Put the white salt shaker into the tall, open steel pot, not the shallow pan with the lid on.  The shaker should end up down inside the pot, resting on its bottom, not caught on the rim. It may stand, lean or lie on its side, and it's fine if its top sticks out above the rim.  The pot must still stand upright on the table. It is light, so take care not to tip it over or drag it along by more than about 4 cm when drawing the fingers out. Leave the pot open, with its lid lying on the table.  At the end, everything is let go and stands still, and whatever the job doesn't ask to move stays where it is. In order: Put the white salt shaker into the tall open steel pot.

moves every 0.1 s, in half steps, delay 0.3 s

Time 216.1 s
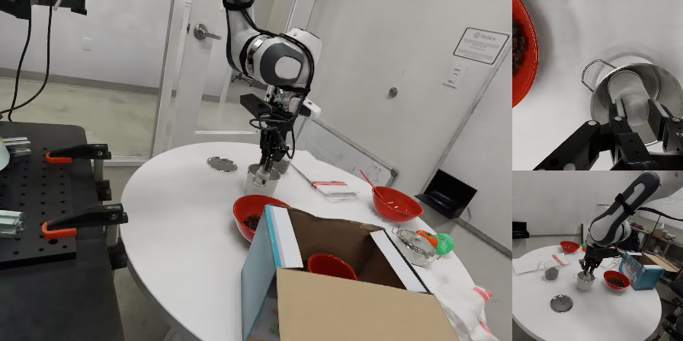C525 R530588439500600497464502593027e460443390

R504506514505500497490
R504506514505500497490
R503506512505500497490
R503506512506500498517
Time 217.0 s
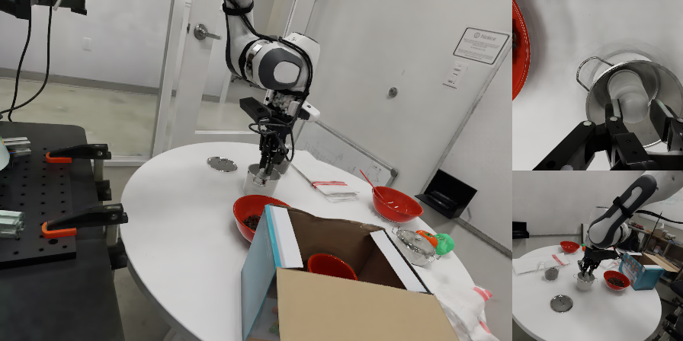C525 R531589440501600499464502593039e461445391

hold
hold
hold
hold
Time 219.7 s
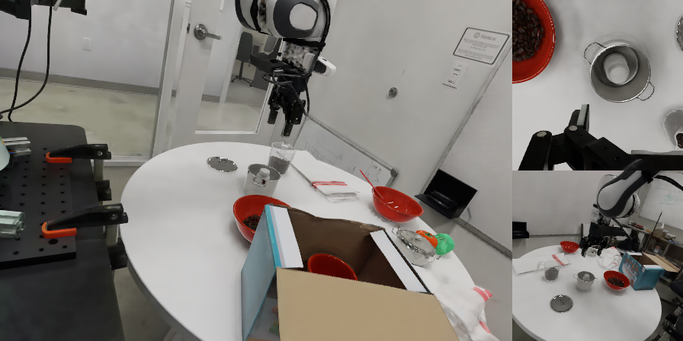C525 R531562441501600500463500593088e452429383

R502502501
R502502501
R502502501
R502502501
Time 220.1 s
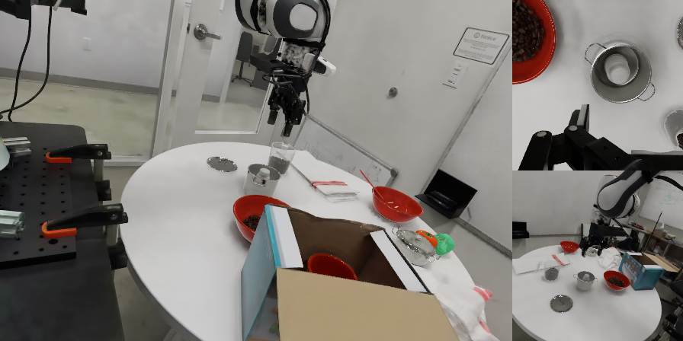C525 R531562441501600500463500593088e452429383

R502502501
R502502501
R502502501
R502502501
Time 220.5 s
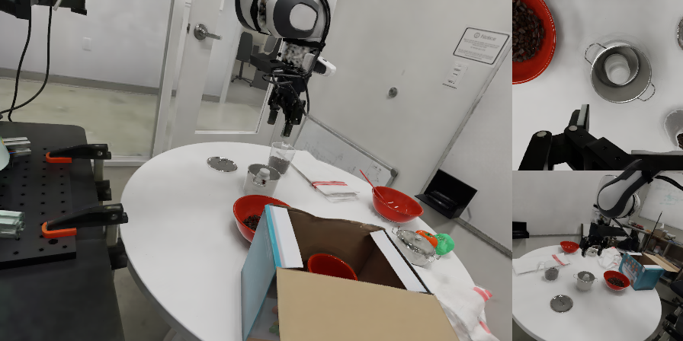C525 R531562441501600500463500593088e452429383

R502502501
R502502501
R502502501
R502502501
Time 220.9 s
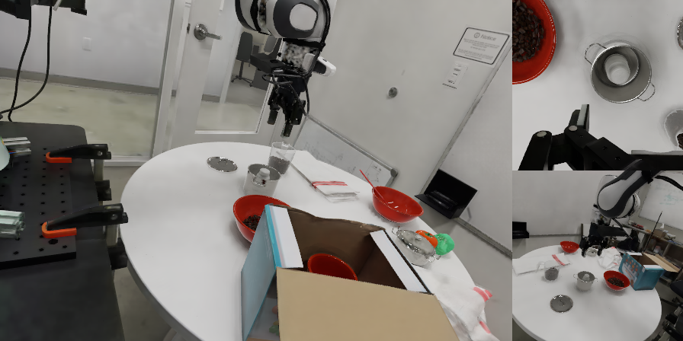C525 R531562441501600500463501593088e452429383

R502502501
R502502501
done
